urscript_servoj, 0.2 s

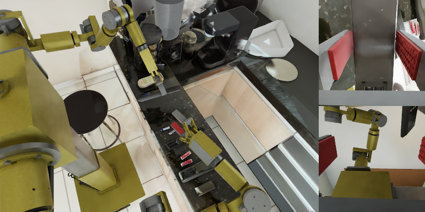R joints -48 80 -92 72 106 -105 -155, 457 -183 202, -25 97 0, 0 -1 -100, 81. L joints 9 88 124 80 108 101 -53, 502 -5 132, 16 -64 -75, -26 -76 59, 48. Camera 269 -454 811, 23 48 -85, 90 -43 0
servoj([-0.8438, 1.3924, -1.6030, 1.2629, 1.8543, -1.8265, -2.7020]) # right
rq_move(7) # right
servoj([0.1640, 1.5434, 2.1572, 1.3877, 1.8800, 1.7570, -0.9236]) # left
rq_move(108) # left

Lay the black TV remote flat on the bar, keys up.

rq_move(0) # right
servoj([0.3214, 1.5104, 2.0724, 1.5092, 1.9037, 1.6185, -0.9925]) # left
rq_move(247) # left
